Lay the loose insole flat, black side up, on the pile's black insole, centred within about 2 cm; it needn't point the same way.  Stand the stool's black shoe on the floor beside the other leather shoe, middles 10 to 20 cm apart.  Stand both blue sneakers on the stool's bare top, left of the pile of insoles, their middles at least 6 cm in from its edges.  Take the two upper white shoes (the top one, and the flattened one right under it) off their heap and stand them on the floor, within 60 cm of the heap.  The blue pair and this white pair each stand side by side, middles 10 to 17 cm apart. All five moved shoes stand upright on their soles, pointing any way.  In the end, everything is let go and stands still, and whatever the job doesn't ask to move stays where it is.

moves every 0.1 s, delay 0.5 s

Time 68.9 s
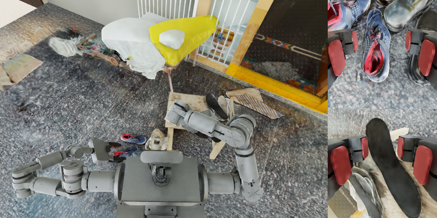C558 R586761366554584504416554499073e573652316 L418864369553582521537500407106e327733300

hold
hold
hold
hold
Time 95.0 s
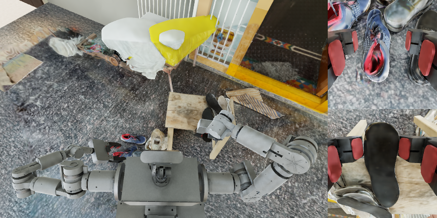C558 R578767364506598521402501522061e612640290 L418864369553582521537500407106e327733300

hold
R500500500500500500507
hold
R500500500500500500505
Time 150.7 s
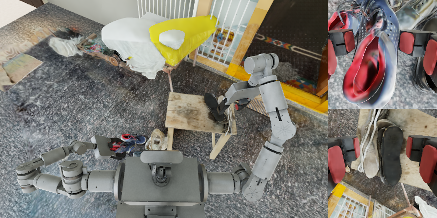C558 R610732394498599511402500480106e620650322 L423859377553582521537500407068e328736306

L521456524
L521455525500498500490
L522453526500497500490
L522454525500497500490
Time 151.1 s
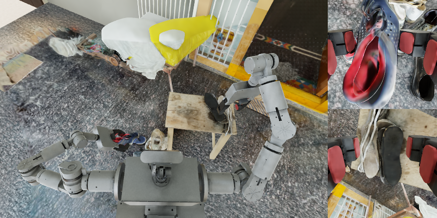C558 R610732394498599511402500480106e620650322 L431839387552582523541500409068e330735311

L522454524
L522454524500498500490e522488537
L522454524500497500490e524486536
L523455524
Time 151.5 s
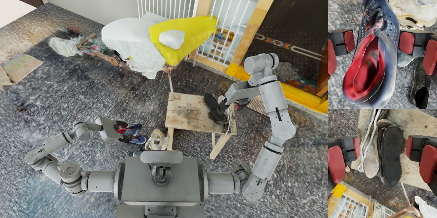C558 R610732394498599511402500480106e620650322 L440820397550583526545501410068e334735323

L521455524500498500490
L522453524500497500490
L522454524500497500490
L523454524501498500490
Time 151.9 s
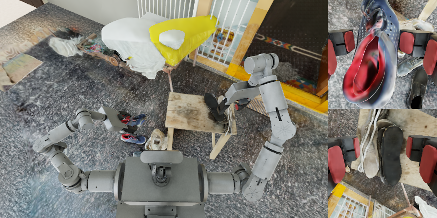C558 R610732394498599511402500480106e620650322 L449800408549583528548501412068e343730338

L522453524501498500490
L522454523500498500490
L523454523500498500490
L522454524500497500490
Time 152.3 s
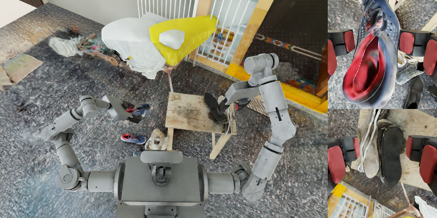C558 R610732394498599511402500480106e620650322 L459781419548583530552501415068e355719350

L522454523500497501490
L520461520
L515467517500498500490
L510482508
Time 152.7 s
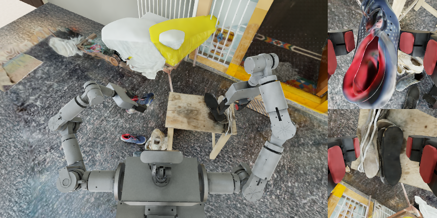C558 R610732394498599511402500480106e620650322 L468762429547582532555501417068e370705358

L503496501
hold
hold
hold
